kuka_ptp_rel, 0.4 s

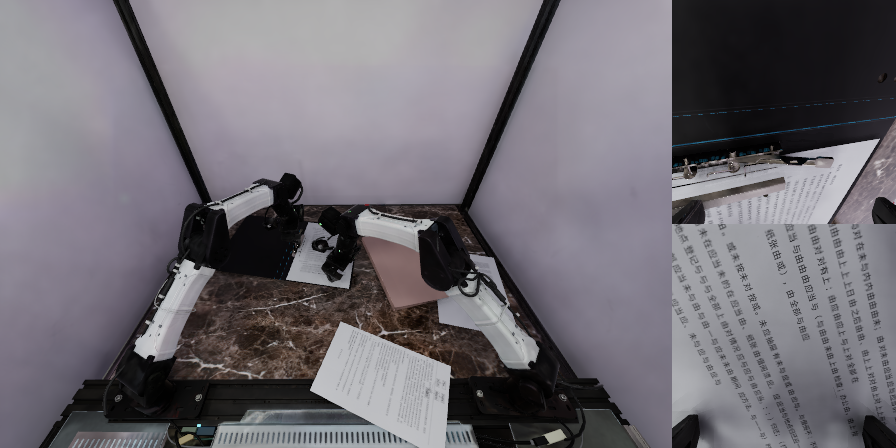R joints 49 148 131 -62 -1 -13, 370 -2 15, 10 16 -98, 86 -51 1, 94. L joints -25 147 136 -56 5 -111, 524 145 52, 28 -23 -93, 95 -3 30, 93. Camera -165 3 675, 76 0 -65, 0 -100 -1

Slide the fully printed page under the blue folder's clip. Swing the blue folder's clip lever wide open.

R: PTP_REL {A1 -0.02, A2 -0.05, A3 -0.14, A4 0.19, A5 -0.07, A6 -0.02}
R: GRIP(94.7)
L: PTP_REL {A1 -0.09, A2 -1.79, A3 -4.45, A4 2.80, A5 -0.16, A6 0.16}
L: GRIP(92.9)
